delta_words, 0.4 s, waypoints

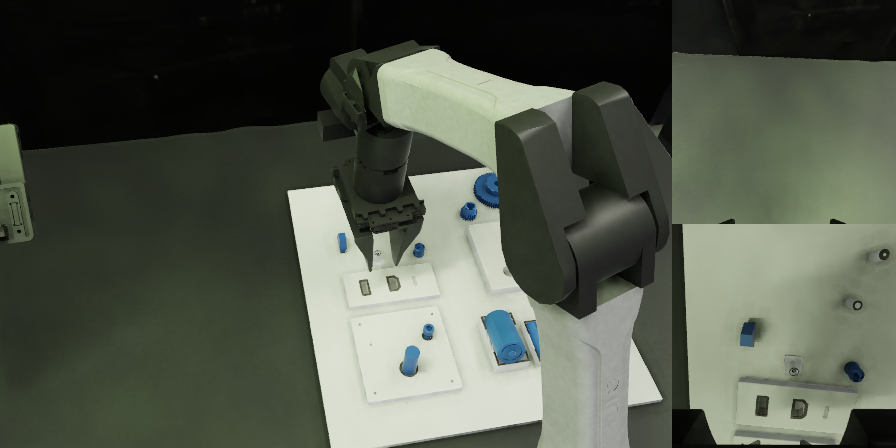R 67 642 462, -2 100 4, 96 1 27, 30. L -323 499 383, -15 72 68, 98 0 21, 73. Camera 714, 1 78 63, 100 -2 0

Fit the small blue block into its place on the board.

R left 52 down 7 away 72 tipaway 1 cw 6 tipleft 2 close 1 L right 0
